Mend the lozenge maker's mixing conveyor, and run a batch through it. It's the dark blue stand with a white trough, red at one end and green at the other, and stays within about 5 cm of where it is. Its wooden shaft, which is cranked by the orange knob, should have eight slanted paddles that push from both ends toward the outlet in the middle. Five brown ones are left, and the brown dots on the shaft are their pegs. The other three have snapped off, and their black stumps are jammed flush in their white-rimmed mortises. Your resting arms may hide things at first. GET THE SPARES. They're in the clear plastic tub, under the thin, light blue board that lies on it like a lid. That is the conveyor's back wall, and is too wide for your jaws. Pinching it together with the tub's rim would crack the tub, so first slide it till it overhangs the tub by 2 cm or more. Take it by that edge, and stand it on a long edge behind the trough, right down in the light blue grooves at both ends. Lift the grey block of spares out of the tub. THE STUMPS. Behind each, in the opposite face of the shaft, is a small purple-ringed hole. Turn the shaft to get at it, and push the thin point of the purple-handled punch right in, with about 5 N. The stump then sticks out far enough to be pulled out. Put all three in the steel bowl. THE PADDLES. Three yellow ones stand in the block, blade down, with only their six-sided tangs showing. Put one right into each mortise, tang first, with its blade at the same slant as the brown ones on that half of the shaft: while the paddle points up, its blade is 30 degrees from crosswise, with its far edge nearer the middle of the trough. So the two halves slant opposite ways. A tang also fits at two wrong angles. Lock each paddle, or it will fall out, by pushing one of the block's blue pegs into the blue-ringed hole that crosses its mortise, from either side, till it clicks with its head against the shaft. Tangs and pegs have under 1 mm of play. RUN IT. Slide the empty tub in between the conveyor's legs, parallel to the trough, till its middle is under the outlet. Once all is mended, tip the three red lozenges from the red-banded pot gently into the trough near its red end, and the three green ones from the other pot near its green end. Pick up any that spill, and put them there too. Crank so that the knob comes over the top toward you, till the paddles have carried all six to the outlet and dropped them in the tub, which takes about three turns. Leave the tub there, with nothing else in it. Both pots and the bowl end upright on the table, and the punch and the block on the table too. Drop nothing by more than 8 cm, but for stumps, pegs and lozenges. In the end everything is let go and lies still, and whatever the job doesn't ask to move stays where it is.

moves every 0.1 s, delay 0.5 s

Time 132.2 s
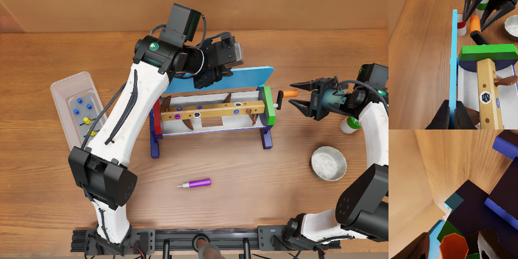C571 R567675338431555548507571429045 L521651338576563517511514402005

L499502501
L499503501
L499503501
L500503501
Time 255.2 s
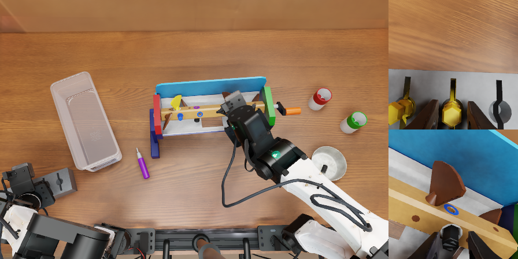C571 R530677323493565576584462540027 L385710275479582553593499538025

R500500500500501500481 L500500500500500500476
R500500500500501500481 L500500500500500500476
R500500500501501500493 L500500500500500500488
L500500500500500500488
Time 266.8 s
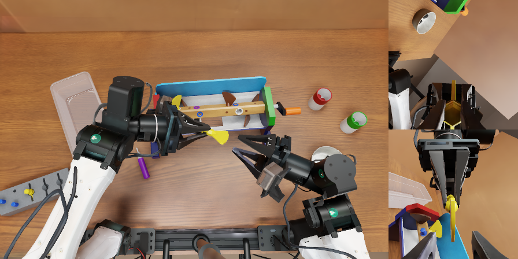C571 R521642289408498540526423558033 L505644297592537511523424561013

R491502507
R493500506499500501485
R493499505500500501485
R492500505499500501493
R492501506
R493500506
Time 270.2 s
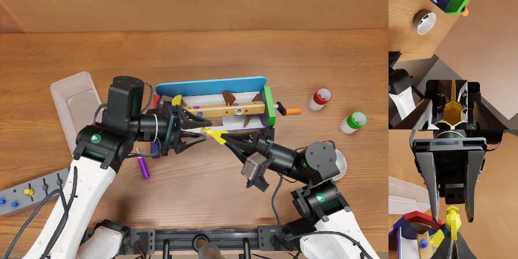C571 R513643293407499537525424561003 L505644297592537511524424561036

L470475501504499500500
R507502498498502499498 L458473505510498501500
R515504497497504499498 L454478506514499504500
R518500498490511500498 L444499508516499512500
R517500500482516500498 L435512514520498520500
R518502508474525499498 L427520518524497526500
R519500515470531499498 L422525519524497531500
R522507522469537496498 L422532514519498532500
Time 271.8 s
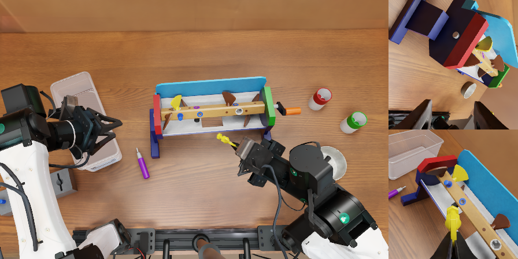C571 R522655293439550562553468578003 L445658301555574538550434556036

R523526532502522493498 L419525467492507524500
R513521532504513497498 L420524461489508522500
R507519531503507498498 L421523457487509521500
R505511520502503498498 L423523452485509519496
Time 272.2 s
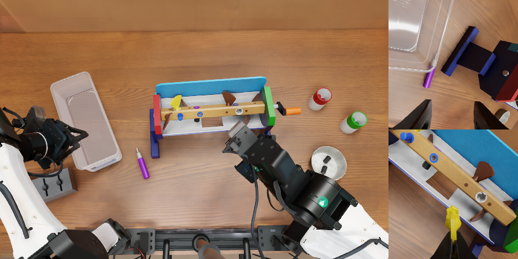C571 R529663299478568570575465557003 L421668296535586538562448559036

R507510509500501496498 L425523450483509518500
R507510502499500496498 L425522449482509517500
R506509502499500496498 L426522448482509516500
R506509502499500496498 L445529456484508511500
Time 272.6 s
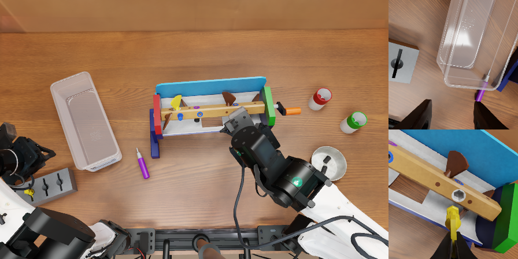C571 R530667310490564576583464542003 L397677285519594528572467561036

R506509502499500497498 L465536465485508506500
R505509501499500497498 L484540478489506502500
R503506500 L497545483492503498500
R501503500 L502533487495501496500
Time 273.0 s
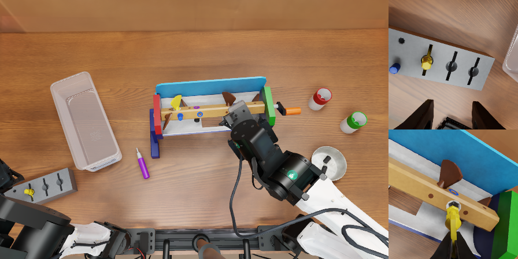C571 R530667312490564576583463541003 L377685272507599514579486560033

L503519489497500497500
L501509491
L501506491
L501505491498498499500
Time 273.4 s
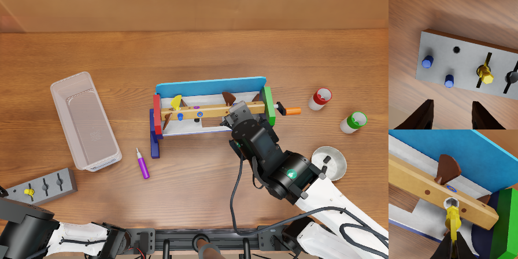C571 R531669312492565576582461542003 L365697264498600503584500554033

L500505492498498499500
L500504494
L500503496
L501503498
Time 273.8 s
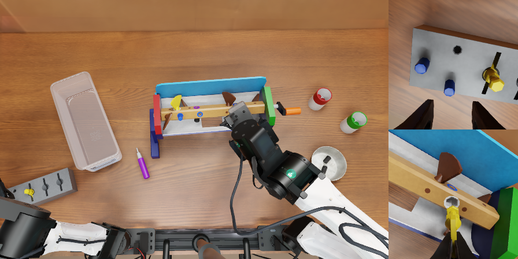C571 R531669312492565576582461542003 L366701264500600502585499553033

L501503499
L501502500
hold
hold
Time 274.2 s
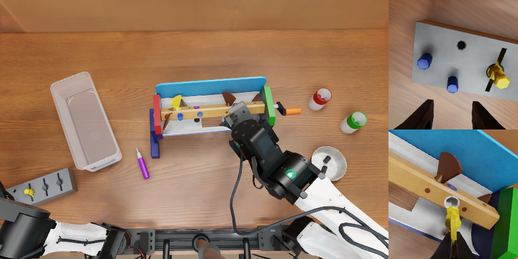C571 R531669312492565576582461542003 L366701262500600500584500554033

hold
hold
R499503504500502501498 L500507500
R497506508499503501498 L500514500
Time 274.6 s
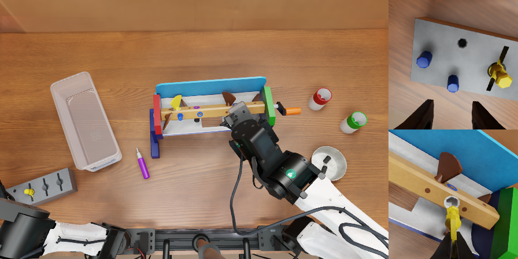C571 R531669312492565576582461542003 L366702261500600500584500554033

R498506507 L501519500500500499495
R500503504 L502518499500500499495
R500497502 L502513499
R500496501 L501509499
R500497501 L501508499
R499497501 L500508500
R499497501 L501508499
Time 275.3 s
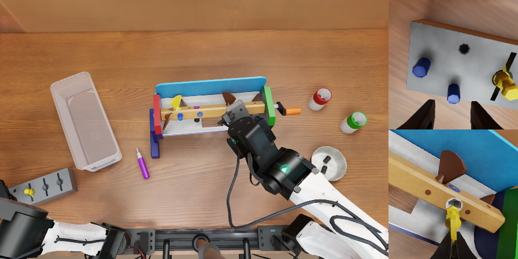C571 R531672314494566575582461541003 L366707262500600500584500554029

R499497501 L501506499
R499498501 L501503499
R499498501
R500498501
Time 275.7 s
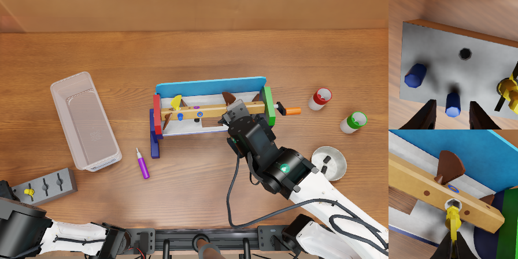C571 R531672314494566575582461541003 L366710261500600500584500554029

R500499501
hold
R500500502
hold
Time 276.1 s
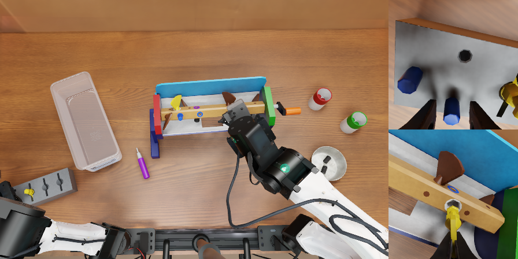C571 R531672315494566575583462540003 L366712261500600500584500554029

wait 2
R499502501
R499502501
R499502501
hold
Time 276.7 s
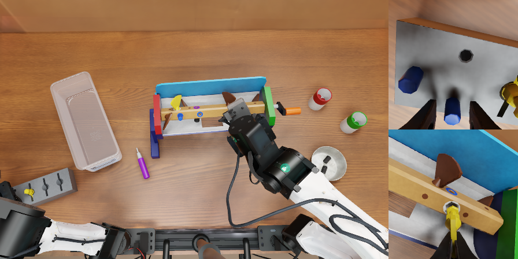C571 R531671315494565576584462539003 L366712261500600500584500554029

hold
hold
hold
hold
R499503502 L500500500500500500472
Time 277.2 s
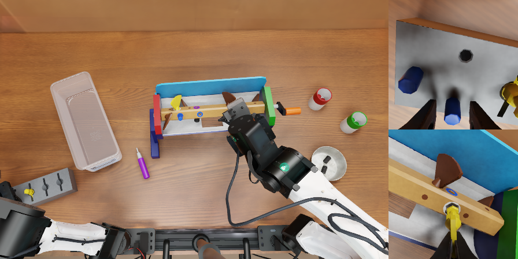C571 R531672315494565576584462539003 L366712261500600500584500554029

R499505504 L500500500500500499472
R499505503 L500500500500500500490
R500504501 L500500500500500500490
R500503501 L500500500500500499490
R500502500
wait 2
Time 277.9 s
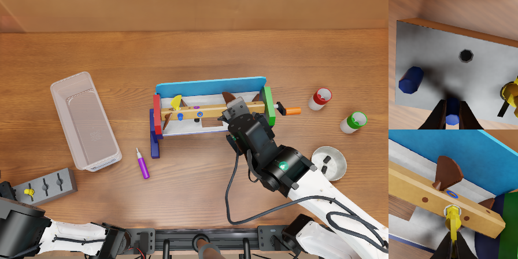C571 R530672316494565575584462540003 L366712261500600500584500554011

hold
hold
hold
hold
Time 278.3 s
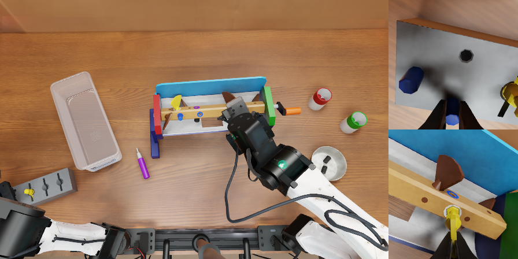C571 R530673316494565575583462540003 L366712261500600500584500554011

hold
R500503502
R500504504
R500505505500499500498
R499506506
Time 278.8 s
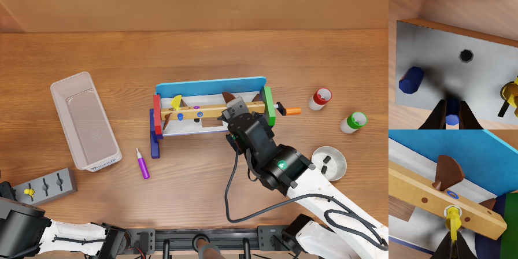C571 R530673317494565576583462540003 L366712261500600500584500554011

R499507507
R499506506
R499506506
R500506506
R500506506
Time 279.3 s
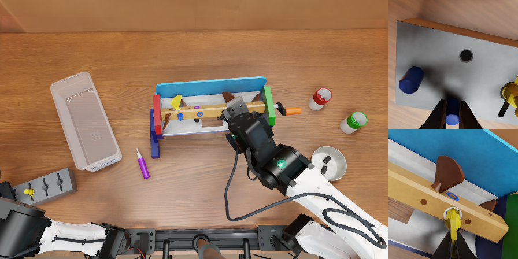C571 R530674318493565576583462540003 L366712261500600500584500554011

R500505504
R500503502
R500502502
R500502502
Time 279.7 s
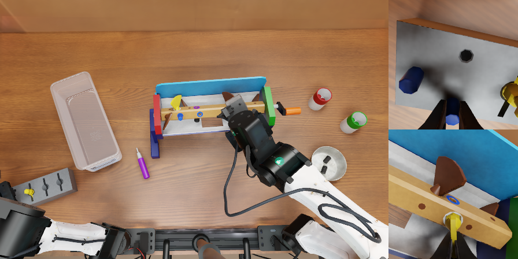C571 R530676320493565576583462540003 L366712261500600500584500554011

R500502501
R500502502
R500502501
R500502501
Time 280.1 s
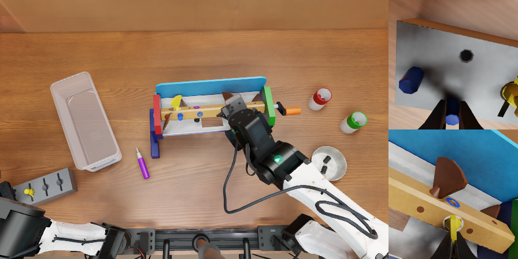C571 R530676320493565576583462540003 L366712261500600500584500554011

R500502501500499500522 L498484501500499502490
R500502501500499500522 L497468501500499503490
R500503500499499500514 L497456502501500504490
R500504499 L496449505502500506490
R498482489502499502500 L513454510503502505490
R495460480505499504500 L530461515504503504490
R500448479504501507500 L547463524507504506490
R502438485505504510500 L565466531510505505490
R513445507497510513500 L572466534512504505490
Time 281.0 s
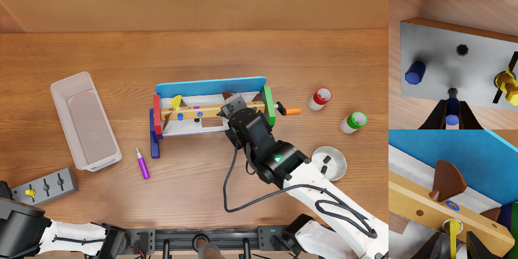C571 R530676321492564576583462541024 L367706260504600498584497554011

R520453525490514515500 L573467535513503504490
R520462532487516520500 L573469534513502503490
R515471525486514523500 L574470533513502503490
R515476517485515529500 L575471532513501502490
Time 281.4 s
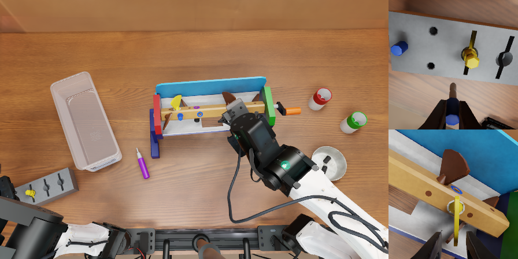C571 R531671315492568573582462544024 L377697263502600499587498550011

R517476516484518534500 L576471530513500502490
R522480513482524540500 L575467530515498502490
R523484512480527545500 L573462530517497502490
R524488508479530550500 L571465528515495502490
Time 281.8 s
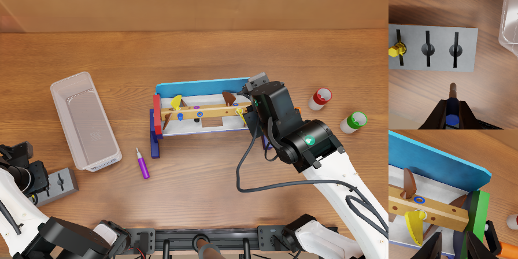C571 R541659322496578563592479532024 L404685275497599510592498540011

R523489507479531552500 L568467527514493502490
R519497501479530551500 L567470523514492501490
R515503498480529548500 L566472522514492501490
R511504495484526544500 L567472521516492501490
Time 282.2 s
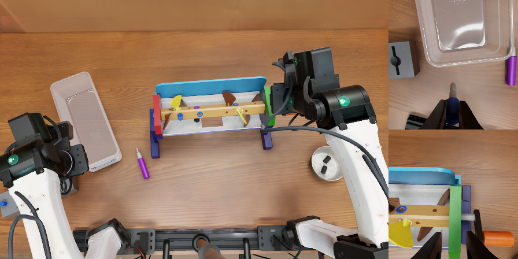C571 R555657327485587547599515504024 L430677287497597523596497527011

R510505493487524540500 L567472521517493501490
R509505488491521536517 L568473520518493500490
R509505484495520533517 L568474519518494499490
R506509485498519529517 L571475517518495499490
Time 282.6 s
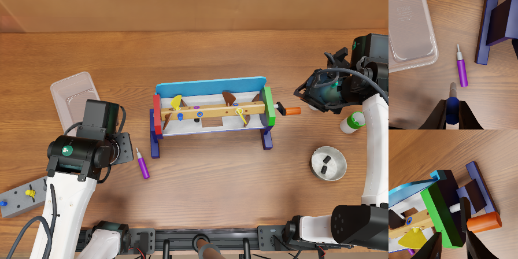C571 R568660327459584535575553460024 L456670294496595531598498519011

R502509486500518526510 L572475516518497499490
R487508496501512520505 L574475515518498498490
R475510506500507516500 L574475513518500499490
R471510512499504512500 L575475512518501499490
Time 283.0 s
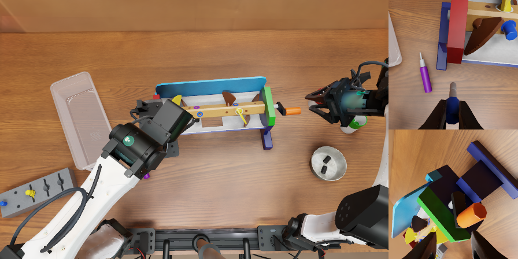C571 R575666323440571538538567436040 L481667299493592540599501515011

R469509513497503509500 L576475512517501499490
R478501507497503507500 L552485518514499498490
R486495501497502506500 L530494525512497497490
R492491498499501504500 L510492519509497496490
